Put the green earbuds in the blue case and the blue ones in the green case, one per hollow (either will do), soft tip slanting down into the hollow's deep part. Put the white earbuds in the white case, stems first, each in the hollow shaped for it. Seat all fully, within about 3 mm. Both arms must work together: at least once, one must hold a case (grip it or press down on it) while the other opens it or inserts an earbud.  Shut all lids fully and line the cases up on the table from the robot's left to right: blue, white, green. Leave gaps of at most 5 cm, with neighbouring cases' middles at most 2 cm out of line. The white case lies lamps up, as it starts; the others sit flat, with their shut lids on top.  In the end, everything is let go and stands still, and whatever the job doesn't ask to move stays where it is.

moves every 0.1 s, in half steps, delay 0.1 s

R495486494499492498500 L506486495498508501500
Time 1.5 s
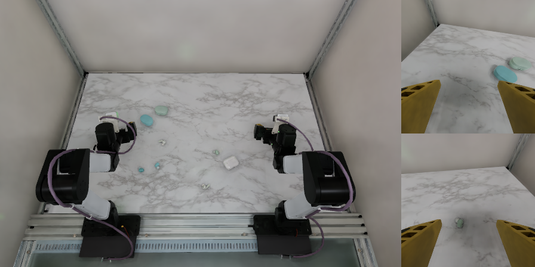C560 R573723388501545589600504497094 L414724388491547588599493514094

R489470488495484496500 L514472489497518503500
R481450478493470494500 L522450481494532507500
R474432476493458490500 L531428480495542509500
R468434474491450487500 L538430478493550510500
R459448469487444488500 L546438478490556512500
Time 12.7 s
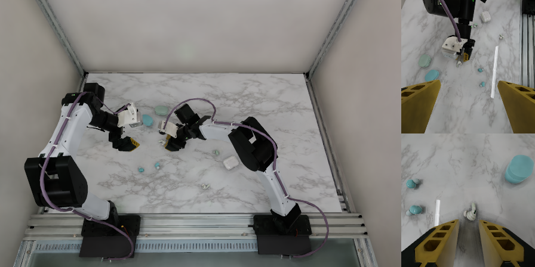C560 R462739375431572504509503600035 L443697361562578509515499401094

R473504507505502504494
R478502504
R482500505
R484500504
R485500502
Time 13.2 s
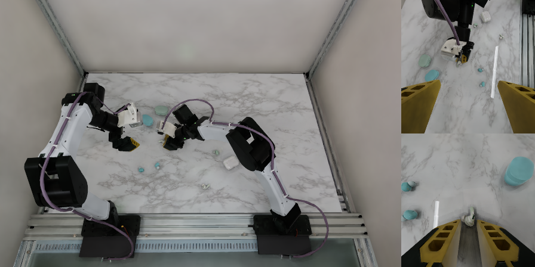C560 R459740376430572505510502599029 L443697361562578509515499401094

R487502500
R491500502
R495500503
R499500502501500498495
R502500501501500498495
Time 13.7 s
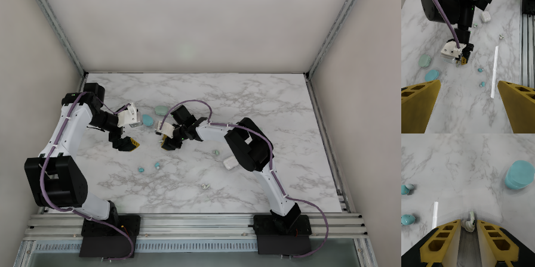C560 R457740376430571506510501599029 L443697361562578509515499401094

R502500501498500499494
R503502497498500499494
R503502497498500499494
R503502497498500499494
R503502497498500499495
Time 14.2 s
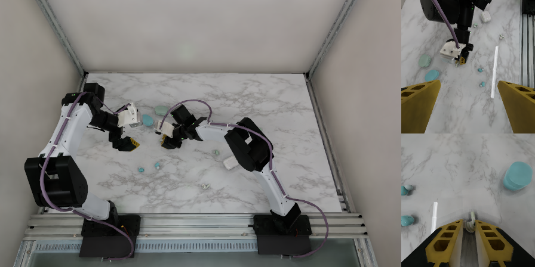C560 R457740376430571507510500599021 L443697361562578509515499401094

R503502497498500499495
R505494497498500499507
R505488497
R505468497
R505452497
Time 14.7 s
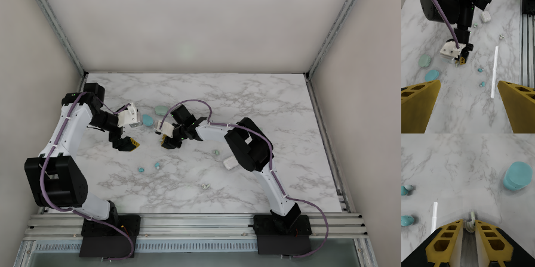C560 R457740376430571507510500599021 L443697361562578509515499401094

R505452497
R505454497
R502454499
R502454501
R502454501
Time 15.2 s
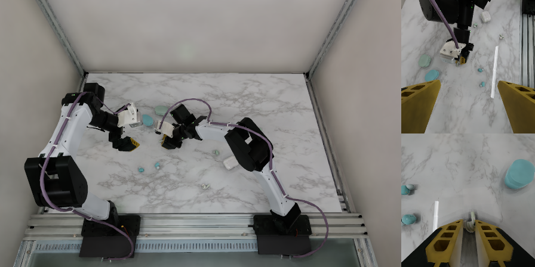C560 R458740376431572506510502599021 L443697361562578509515499401094

R502454501
R499456502
R499462504
R497478503
R499494502
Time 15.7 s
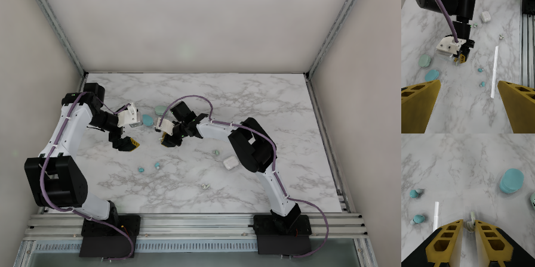C560 R458734376430571507510501599021 L443697361562578509515499401094

R502506501
R502508501
R500506500
R500506500
R500506500
R500506500
R500506500
R500506500
R500506500
R497506512500508500500
R495504524500516500500
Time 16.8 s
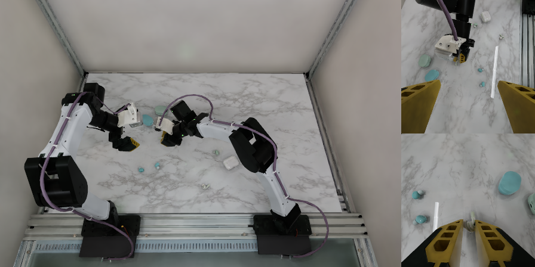C560 R458733376430571507510501599021 L443697361562578509515499401094

R492502541502532501500
R491502560504544501500
R489504572506552500500
R485504579506556500500
R483510580506558500500
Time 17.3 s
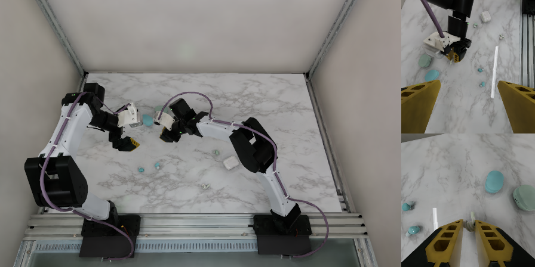C560 R457730382432571519529503596021 L443697361562578509515499401094

R483520574506560500500
R486526569504558499500
R486524569504558499500
R489520568506554500500
R495518561507552498500
